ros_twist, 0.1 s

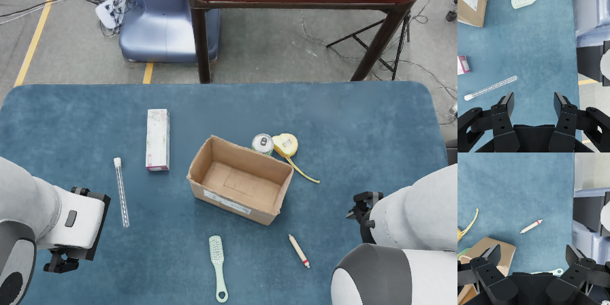R 328 -250 302, -1 1 -100, -100 3 1, 85. L 324 239 287, -2 -2 -100, -100 10 2, 52. Camera 257 -17 873, 39 0 -92, 3 -100 1

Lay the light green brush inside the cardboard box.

right_twist: {linear: {x: 0.000, y: 0.000, z: 0.000}, angular: {x: 0.00, y: 0.00, z: 0.00}}
right_gripper: {position: 0.085}
left_twist: {linear: {x: -0.001, y: -0.160, z: -0.112}, angular: {x: -0.11, y: 0.05, z: -1.20}}
left_gripper: {position: 0.051}
